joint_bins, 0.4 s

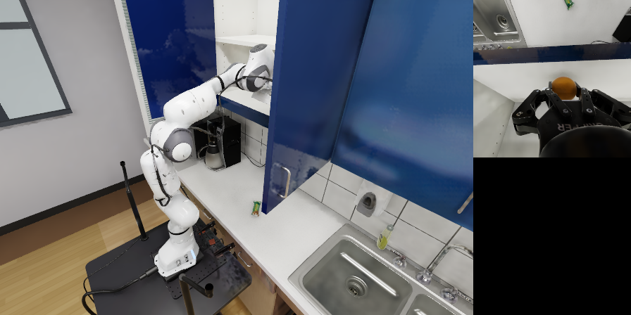R joints 6 -10 -11 -87 -3 111 -3, 602 -73 881, 55 -7 -83, 9 100 -3, 54. Camera -245 -722 1275, 53 65 -54, 77 -63 0

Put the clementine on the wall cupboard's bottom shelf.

127 142 127 137 131 133 127 42
